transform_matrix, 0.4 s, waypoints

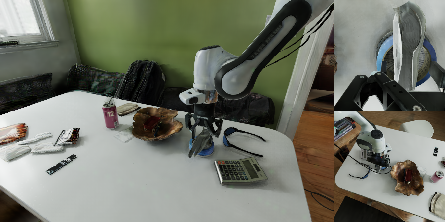R 593 93 51, -1 0 -100, -94 -33 1, 68. Camera 247 561 453, 69 -58 -44, -65 -76 -2
matrix: 0.335 -0.942 -0.007 0.593 -0.942 -0.335 -0.002 0.093 0.000 0.007 -1.000 0.051; gripper: 0.068

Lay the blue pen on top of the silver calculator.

matrix: 0.384 -0.923 0.014 0.623 -0.923 -0.384 0.014 0.099 -0.007 -0.019 -1.000 0.111
